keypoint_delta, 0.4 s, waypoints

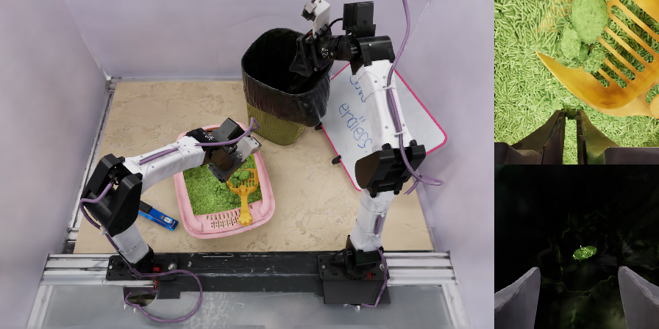R 146 600 658, -65 48 59, 67 1 74, 59. L -68 860 426, 24 94 23, 64 2 -77, 10. Camera 946, 0 88 48, 100 0 0

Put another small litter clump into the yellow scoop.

R500500500497500497503501504 L509481498502496509515497493
